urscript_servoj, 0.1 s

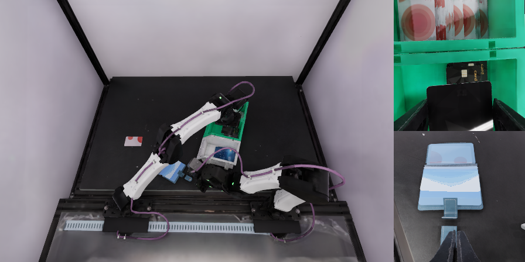R joints 73 86 26 25 10 8, 138 38 72, 41 71 -58, 87 -50 0, 0. L joints -50 149 148 -69 -6 -32, 378 -129 105, 30 -21 -93, -31 -94 11, 53. Camera -182 -3 965, 51 3 -86, 2 -100 -2
servoj([1.2775, 1.5085, 0.4493, 0.4282, 0.1803, 0.1336]) # right
rq_move(255) # right
servoj([-0.8772, 2.5947, 2.5902, -1.2043, -0.1003, -0.5631]) # left
rq_move(99) # left

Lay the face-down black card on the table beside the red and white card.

servoj([-0.8718, 2.5629, 2.5639, -1.1558, -0.0978, -0.5577]) # left
rq_move(115) # left
